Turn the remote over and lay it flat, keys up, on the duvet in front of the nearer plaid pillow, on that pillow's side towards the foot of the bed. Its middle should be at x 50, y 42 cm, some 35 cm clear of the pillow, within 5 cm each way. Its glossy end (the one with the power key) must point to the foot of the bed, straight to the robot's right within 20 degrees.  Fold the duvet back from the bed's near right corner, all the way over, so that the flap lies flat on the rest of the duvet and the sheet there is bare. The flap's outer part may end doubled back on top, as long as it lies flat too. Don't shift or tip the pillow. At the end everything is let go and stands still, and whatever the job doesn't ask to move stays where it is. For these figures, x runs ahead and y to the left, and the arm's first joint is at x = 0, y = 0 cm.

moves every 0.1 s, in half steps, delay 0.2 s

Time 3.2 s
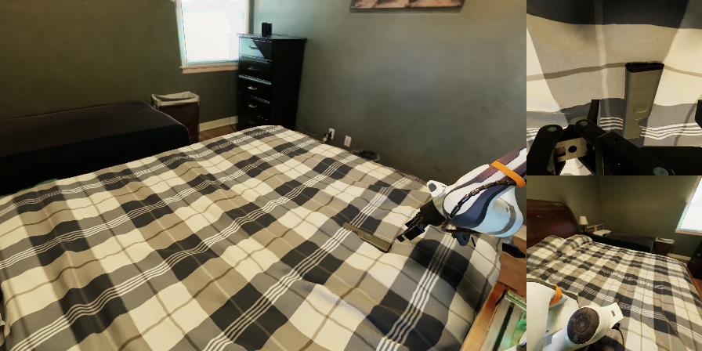C531 R629657417469591528432500426086e673508348

hold
hold
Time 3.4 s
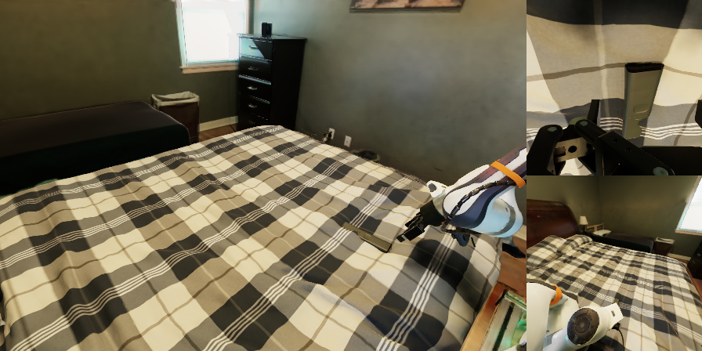C531 R629657417469591528432500426086e673509348

hold
R491512504
R482526508
R469548513500498500500
R458566518
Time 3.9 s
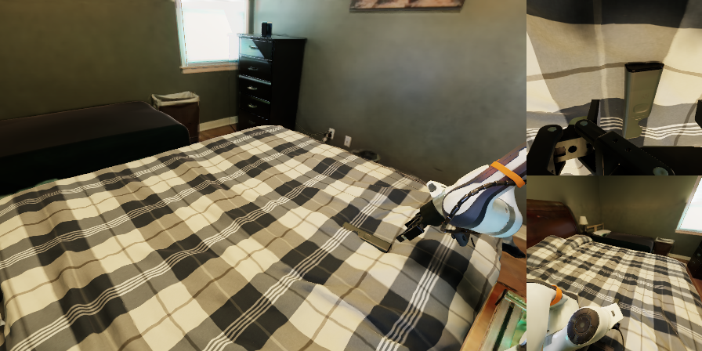C531 R628657417468590529432500426086e673509349

R456580519499496498500
R459588521
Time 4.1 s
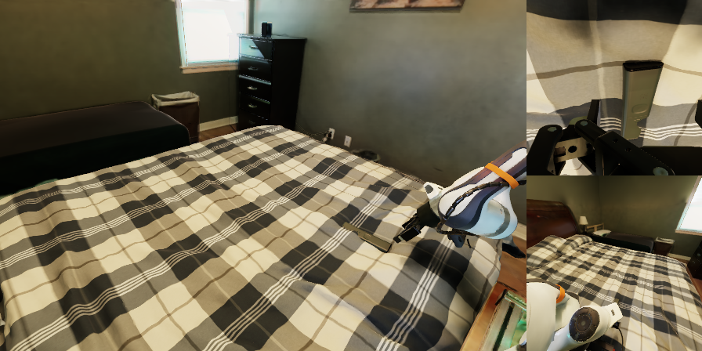C531 R626660417468590529432500426086e672511352

R471582519
R484574518
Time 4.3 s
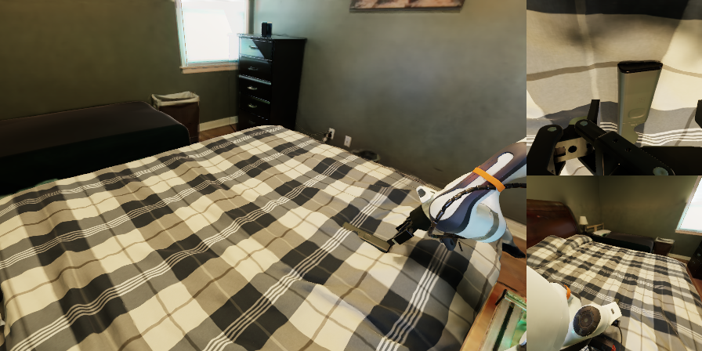C531 R622665418468590528433499426086e669515357

R495560515
R501548513
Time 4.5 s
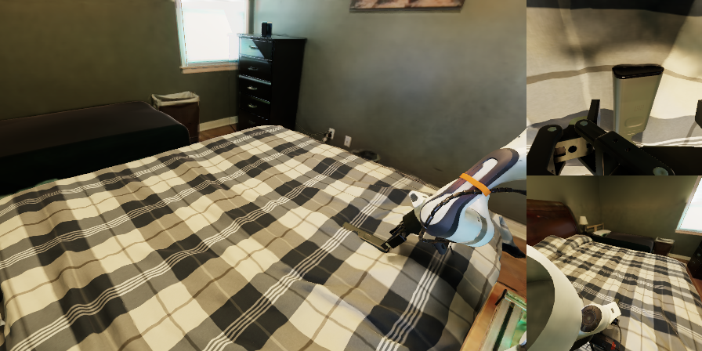C531 R619670419468590528434499425086e667520362

R504534509
R503524507
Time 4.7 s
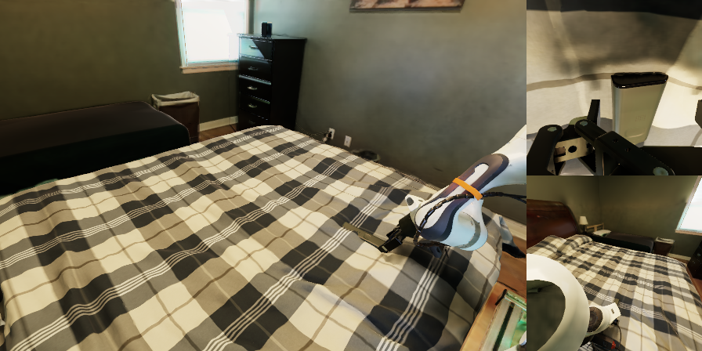C531 R618674420467590528434499425086e667524364

R504514505501498497460
R503510503501498497460
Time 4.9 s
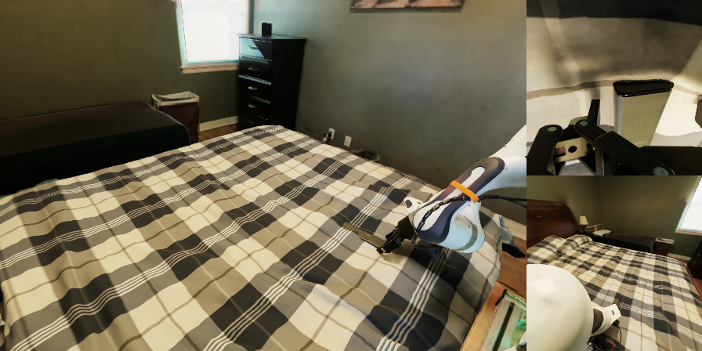C531 R618677421467590528433499425086e667526366

R505506502501498497460
R505506502500498496460
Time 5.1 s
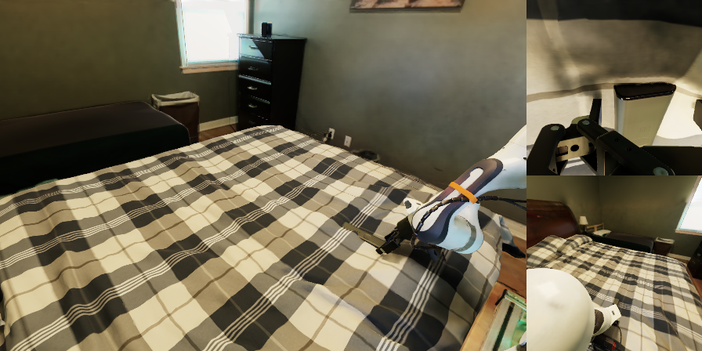C531 R618677421467590528434499425073e667527366

R504504500500498496460
R504504500500498496460
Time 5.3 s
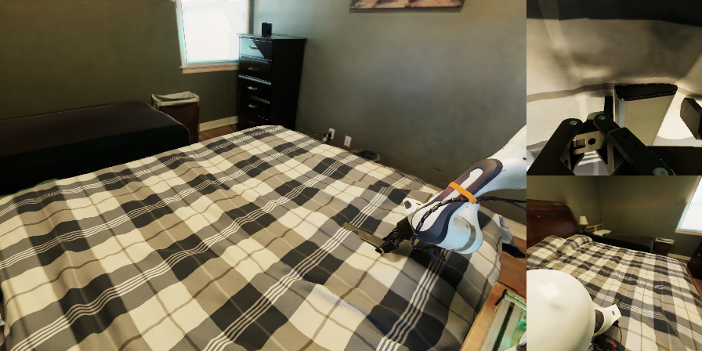C531 R618678421467590528434499425053e667527366

R504504498499500498460
R504504498499500498460
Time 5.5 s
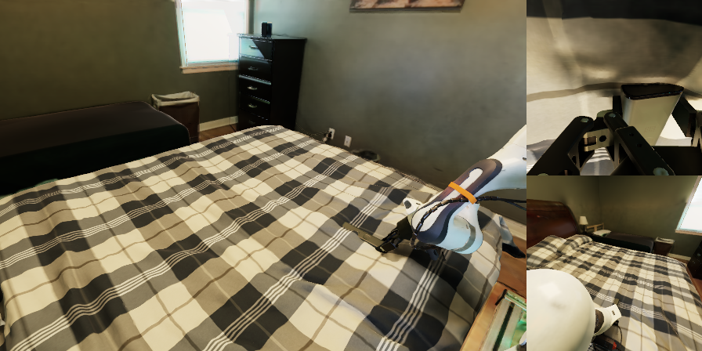C531 R618678421467590528434500425049e667527366

R504486498497500499460
R503466497
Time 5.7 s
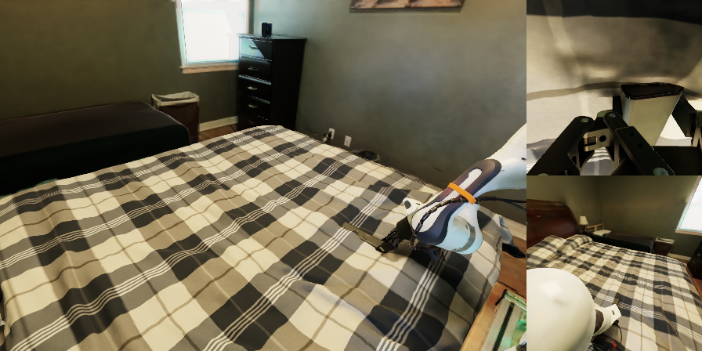C531 R618678422468590529434500425049e666527367

R503422497
R503376497
R501340491
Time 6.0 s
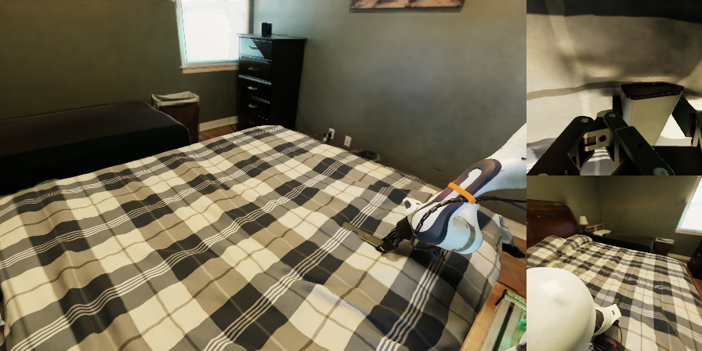C531 R618677422468590529434501425049e666526366

R505320481
R512362471494500496490
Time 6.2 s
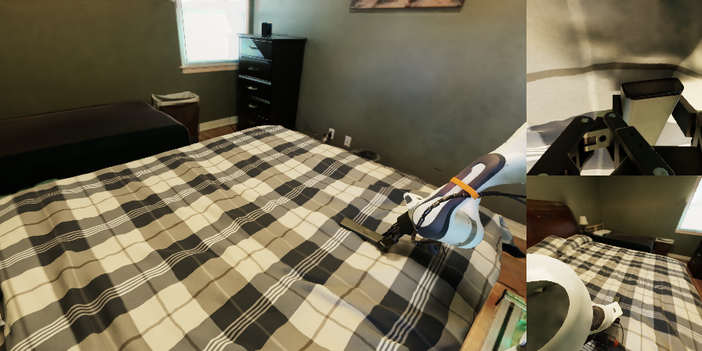C531 R617668425467589530434501425049e667520361

R515414463493500494490
R512460460493500494490
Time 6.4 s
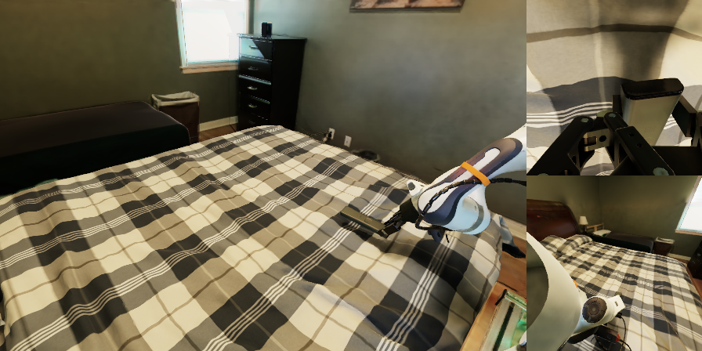C531 R617658426466589530434500425049e667513356

R501482467495500498490
R496488476
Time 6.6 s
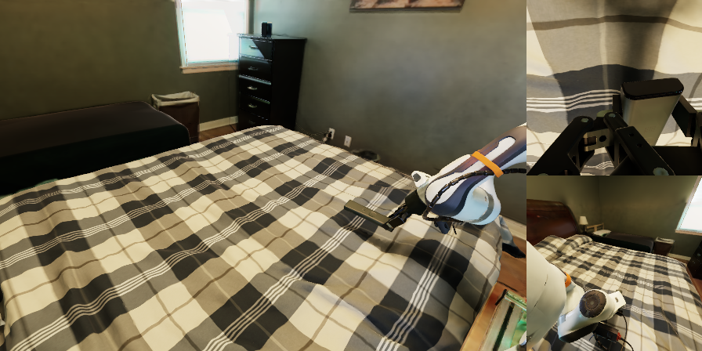C531 R619652425468590530434501425049e667507351

R498488484
R502486488
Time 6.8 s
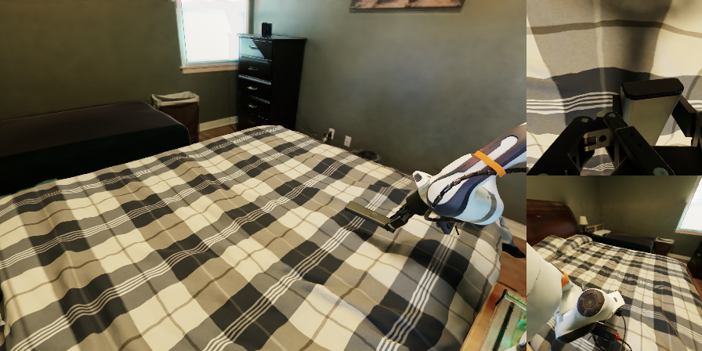C531 R619652423468590529434501425049e666506350

R503488492
R505492496
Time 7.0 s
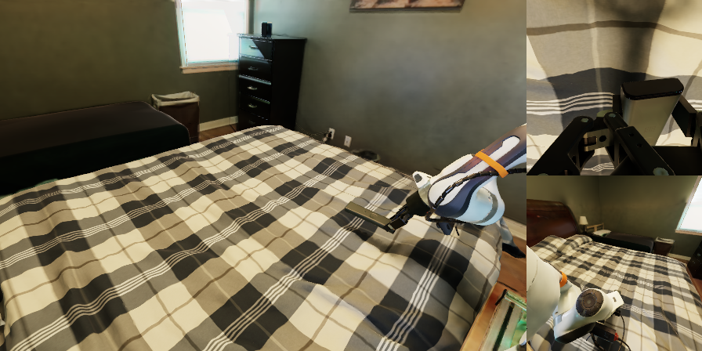C531 R618652422468590528434500425049e667506350

R501496497
hold
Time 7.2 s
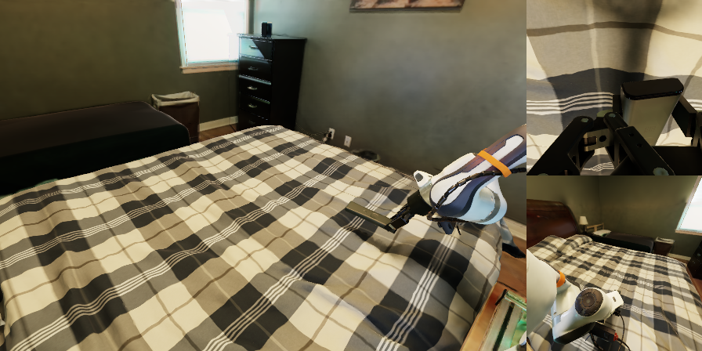C531 R619651421468591528434500425049e667505348

hold
hold
